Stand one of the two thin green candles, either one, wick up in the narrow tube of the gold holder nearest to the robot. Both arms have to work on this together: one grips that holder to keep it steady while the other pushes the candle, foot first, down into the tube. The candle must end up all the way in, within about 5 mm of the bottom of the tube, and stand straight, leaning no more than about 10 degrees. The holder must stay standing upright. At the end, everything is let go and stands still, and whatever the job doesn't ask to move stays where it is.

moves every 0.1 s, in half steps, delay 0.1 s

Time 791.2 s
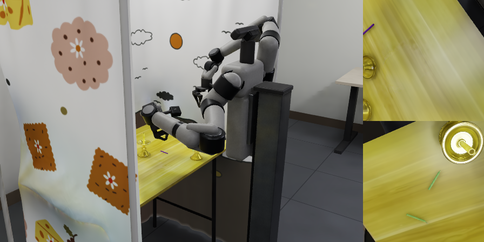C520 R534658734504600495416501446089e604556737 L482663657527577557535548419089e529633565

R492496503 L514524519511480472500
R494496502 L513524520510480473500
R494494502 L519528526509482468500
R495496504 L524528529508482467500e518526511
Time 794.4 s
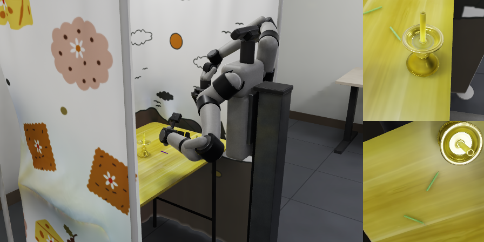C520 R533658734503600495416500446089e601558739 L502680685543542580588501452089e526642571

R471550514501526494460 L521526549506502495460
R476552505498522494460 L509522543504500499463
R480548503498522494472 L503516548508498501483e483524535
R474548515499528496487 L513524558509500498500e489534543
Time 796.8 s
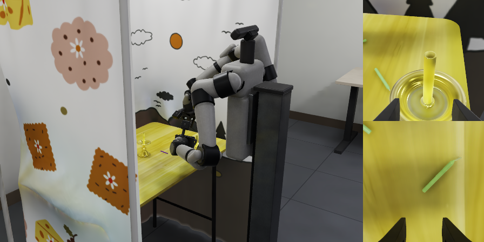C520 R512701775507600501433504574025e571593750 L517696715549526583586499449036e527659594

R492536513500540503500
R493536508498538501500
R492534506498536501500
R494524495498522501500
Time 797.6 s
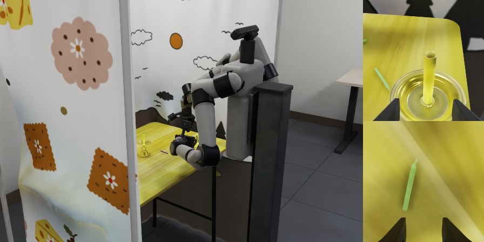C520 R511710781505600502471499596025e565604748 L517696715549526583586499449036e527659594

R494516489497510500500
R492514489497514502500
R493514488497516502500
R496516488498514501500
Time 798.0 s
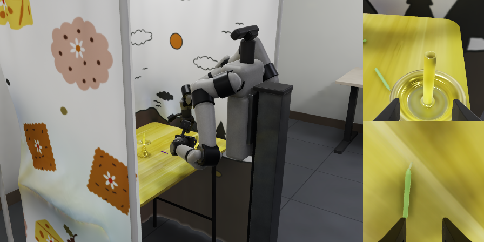C520 R510712781504600502480499598025e563607748 L517696715549526583586499449036e527659594

R494516489498514501500
R493514488497512502500
R496510488496506501500
R497506490
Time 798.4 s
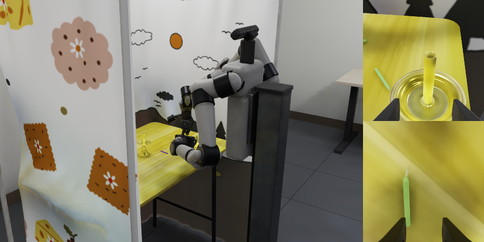C520 R510714781504600502487498599025e562609747 L516696715549526583586499449036e527659594

R497504490
R496504488
R497504490
R496504491
R497502492
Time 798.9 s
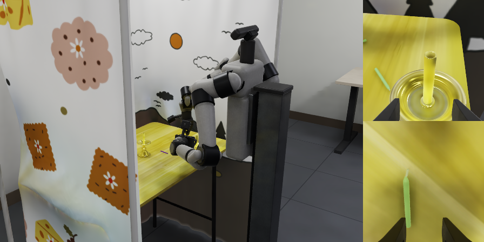C520 R509714780504600501487499599025e562609747 L516696715549526583586499449036e527659594

hold
hold
hold
Re522520509
Re540544513
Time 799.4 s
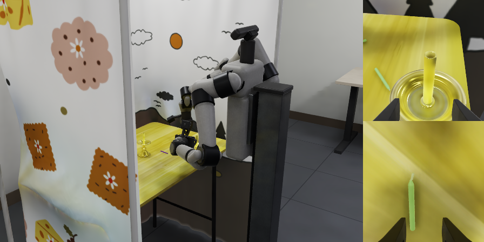C520 R508713779503600500488500599025e564613747 L516696715549526583586499449036e527659594

R510506503e546558511
R516510505e546566505
R514504505e546572498
R508500501e544578489
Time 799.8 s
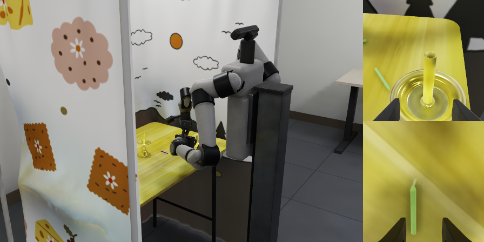C520 R508714779504600501485500599025e569620748 L516696715549526583586499449036e527659594

R510498503500506500500e543586481
R510494510501508502500e541594472
R504488515504506502500e542610459
R504492509e538624444
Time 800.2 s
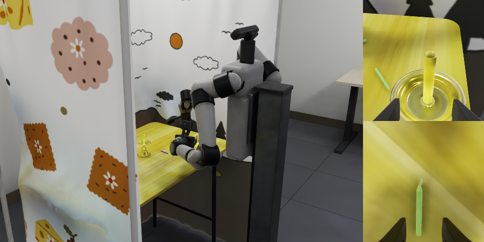C520 R509715779504600500485501599025e572627747 L516696715549526583586499449036e527659594

R505494506501506502500e534624442
R504490505502508503500e531612445
R504486509502510503500e529602449
R510486513504512502500e528590454
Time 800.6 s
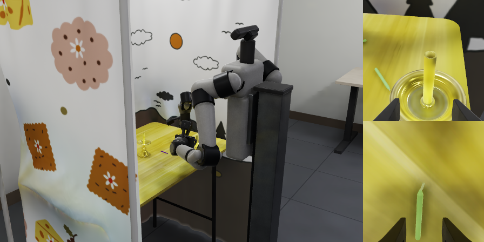C520 R508716778505600499482502598025e573632745 L516696715549526583586499449036e527659594

R514486515504512502500e526580458
R516484515504514502500
R516484515504514502500
R514490515503508500500e516550471
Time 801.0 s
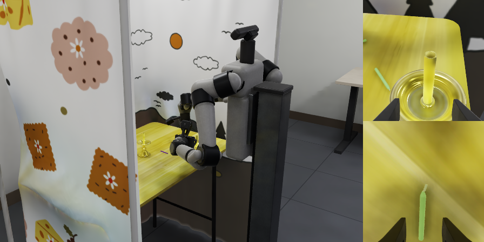C520 R509715778505600500485501599025e575637742 L516696715549526583586499449036e527659594

R509490516503506500500e513550470
R506494508502506503500
R502494503501506504500
R506490511502506503500
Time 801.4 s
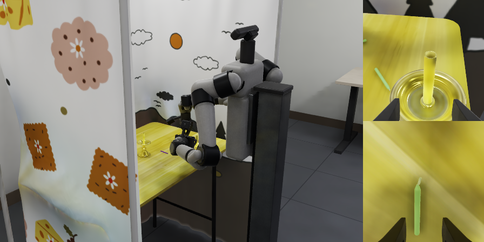C520 R509715778504600499486501599025e576640741 L516696715549526583586499449036e527659594

R507492512
R506494508
R505498506
R504498505
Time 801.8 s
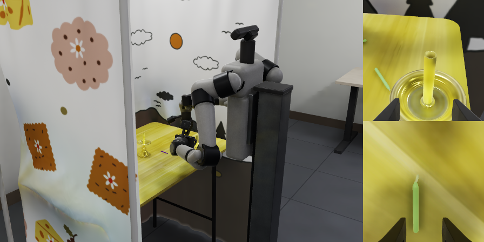C520 R510715779504600500487500599025e576641740 L516696715549526583586499449036e527659594

R501498504
hold
hold
hold
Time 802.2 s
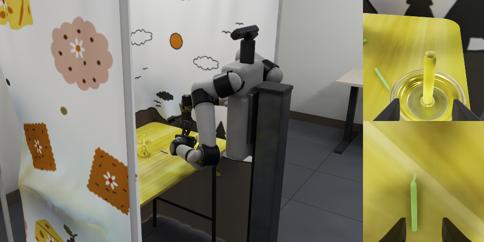C520 R510714780504600501487500599025e576642739 L516696715549526583586499449036e527660595

R501516494500502500493 L511508514500500500490
R502530486500502500493 L520514527500500500490
R503532483 L523508528502500499495
R505528494 L513504525
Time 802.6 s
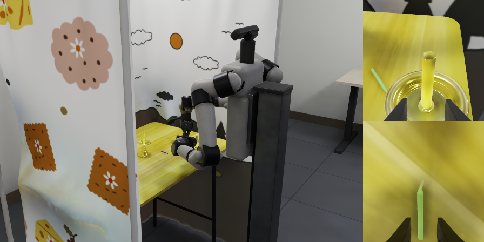C520 R510718776503600499488501599018e576644738 L520698719550526582586499448026e528661597

R502520506 L507504522
R499516506 L510502520
R497510502 L506500515
R500508503 L504502512
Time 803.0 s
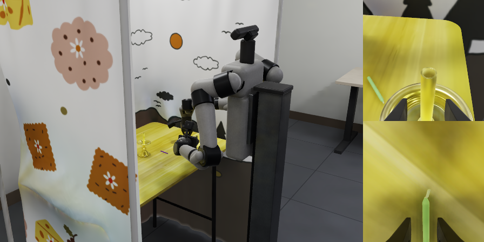C520 R510721777503600499489501599018e575645736 L521699722550526583586499449026e529662600

R499508506 L504502512
R501508504 L507502512
R500506503 L503502508
R498506504 L502502506
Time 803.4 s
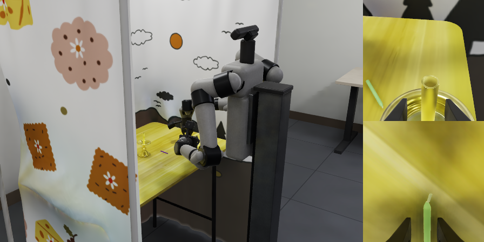C520 R510722777503600499489501599018e575646736 L522699724550526583586499449026e529663601

R498508504 L503502508
R498508504 L503500508
R500508503 L501500504
R500506503
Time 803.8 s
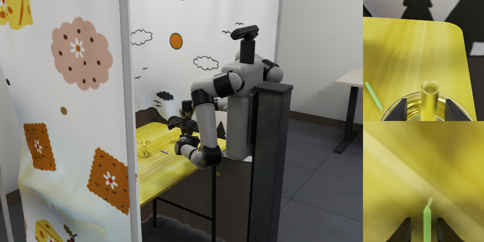C520 R510723777503600499489501599018e575646736 L522700724550526583586499449026e529663602

R500504503
R500504503
R500504503
R500504503
R500504503
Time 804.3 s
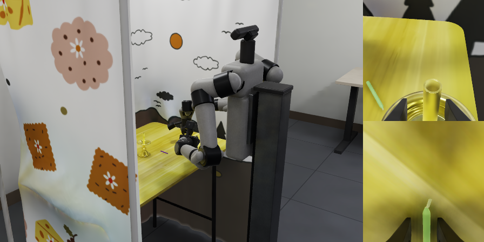C520 R510723777503600500489501599018e575646735 L522700724549526583586500449026e529663602

R500504503
R500504503
R500504503
R500504503
R500504503
R500504503
R500504503
R500504503502498499492 L500500500500500500488
R500502503502498499492 L500498500500500500488
R500502503502498499486 L500500500500500500488
R501502502502498499490 L500498500500500500494
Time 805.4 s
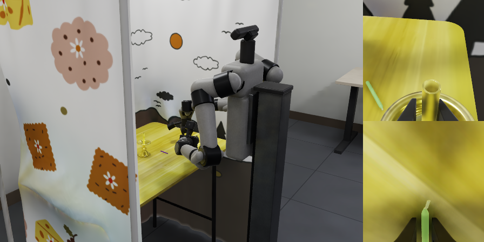C520 R510723777503600500489501599003e575646735 L522700724549526583586499449010e529663602

R506498498
R506496501
R506498501
R507500502
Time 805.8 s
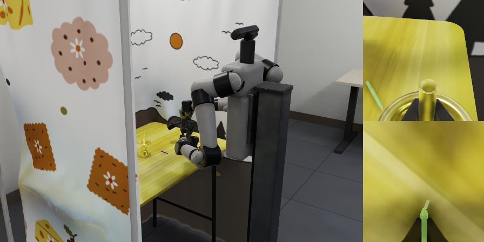C520 R510723777503600500488500599003e575646736 L522700724549526583586499449010e529663602

R506500501
R506500501
R504498502
hold
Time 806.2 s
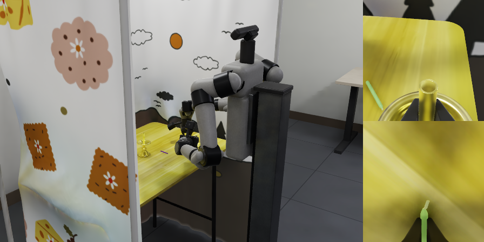C520 R510723777504600501488500599003e575646736 L522700724549526583586499449010e529663602

hold
hold
hold
R499482496491496514497
R500464490482490526497
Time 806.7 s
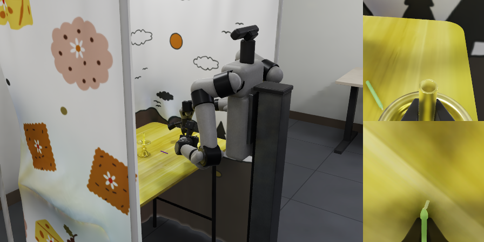C520 R509720776497600497486503599003e580647736 L522700724549526583586499449010e529663602

R510460493481488529497
R512466486481488529497
R510466473478488531497
R509460468478488531497
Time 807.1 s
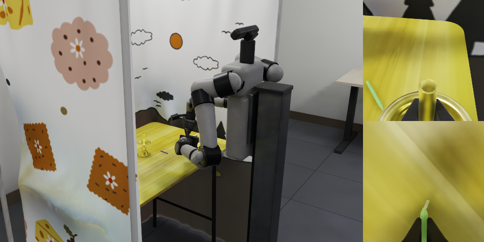C520 R510710774475595483477512597003e593650735 L522700724549526583586499449010e529663602

R513458463480488530497
R512458456480488530497
R514456452480488530497e558512477
R514454448481488531497e557510476
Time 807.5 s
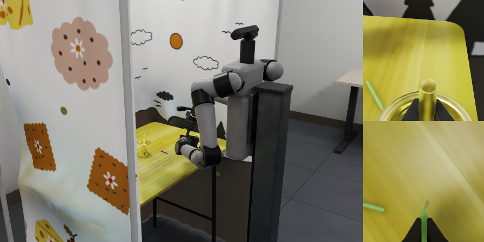C520 R511701766459585468468519593003e603653731 L522700724549526583586499449010e529663602

R516452448484490532497
R515452446484492532497
R515454436481490531497
R513450430481490534497e542518449
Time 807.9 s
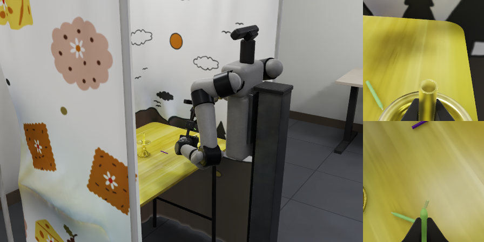C520 R514690756443570457458520588003e613656723 L522700724549526583586499449010e529663602

R515450429482490536497e544514448
R517452433483492535497
R516454434483494535497
R515454429483492537497
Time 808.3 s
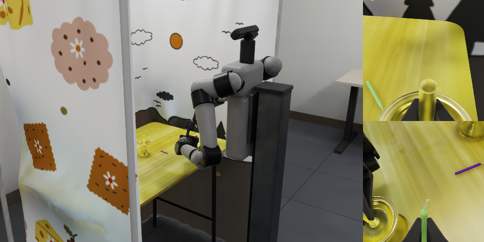C520 R517678740431546444446518582003e621660710 L522700724549526583586499449010e529663602

R514458432486492538497e536502444
R515462436487494537497e541494452
R511482464494498519497
R509488468494498522497
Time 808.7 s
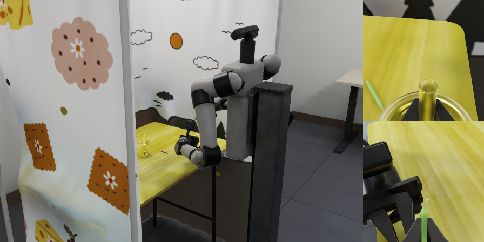C520 R520673729427528438439514578003e625661701 L522700724549526583586499449010e529663602

R507482465493496530497
R506488471492498523497e521492485
R503502478493496525497e519490499
R501510477497494530497
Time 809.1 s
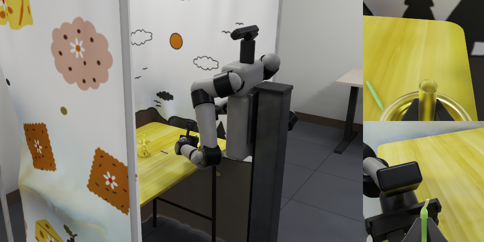C520 R520671722426510434434503575003e628661696 L522700724549526583586499449010e529663602

R501508484495496521497
R502508496497500510497
R500512503e511490519
R500514503e515488526
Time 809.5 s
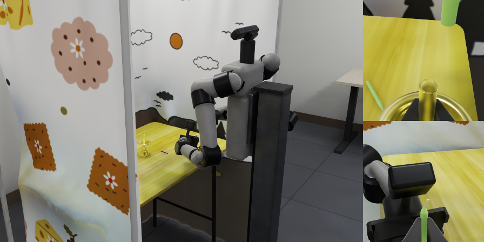C520 R521673720426504433433501574003e628661696 L522700724549526583586499449010e529663602

R502512506
R499506506
R498506504
R498504504e507492517
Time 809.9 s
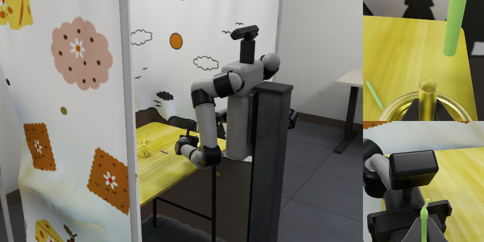C520 R521676720426504432432501574003e630659699 L522700724549526583586499449010e529663602

R499504506e507490520
R499506506
R498504507
R498500507
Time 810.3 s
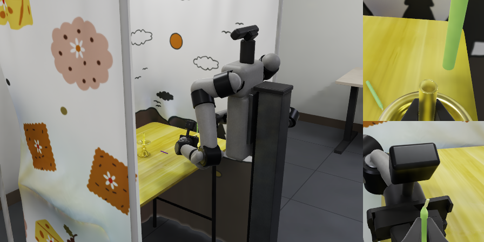C520 R521678720427504432432501574003e630658701 L522700724549526583586499449010e529663602

R498498507
R498496504
R498496504
R498496504
R498498504
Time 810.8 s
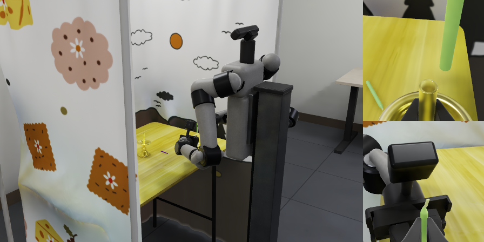C520 R521677720426504433433500574003e630658701 L522700724549526583586499449010e529663602

hold
hold
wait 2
R498504501
R497508502
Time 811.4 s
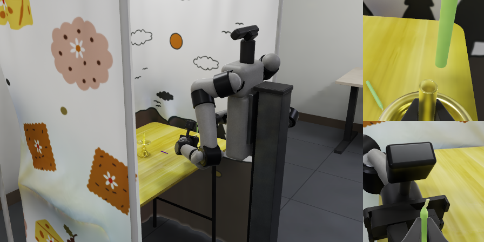C520 R521678721426504433433500574003e630658701 L522700724549526583586499449010e529663602

R497510502
R497510502
R497508502e502496513
R498510501e504494515
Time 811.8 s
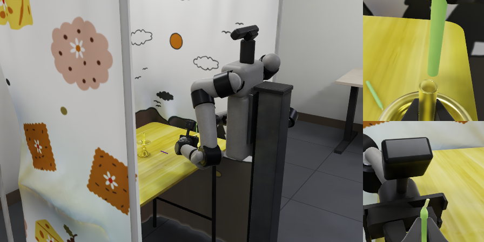C520 R520679721425503433433500575003e629659702 L522700724549526583586499449010e529663602

R500510500
R502506499
hold
hold
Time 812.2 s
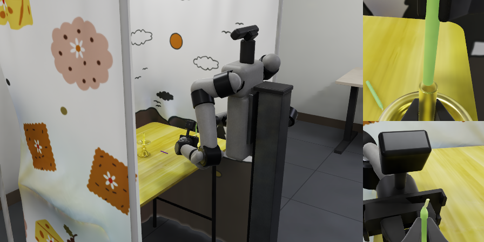C520 R520680721426503433433500574003e629658703 L522700724549526583586499449010e529663602

hold
R503506500
R503510500
R503512500
R502510499
R500506500
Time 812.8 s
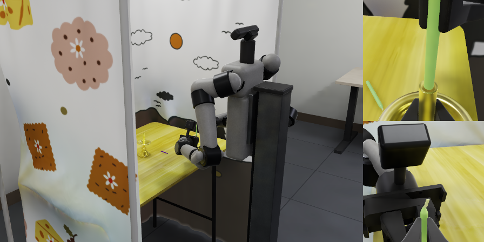C520 R520682722425503434434500575003e629658703 L522700724549526583586499449010e529663602

hold
hold
hold
hold
hold
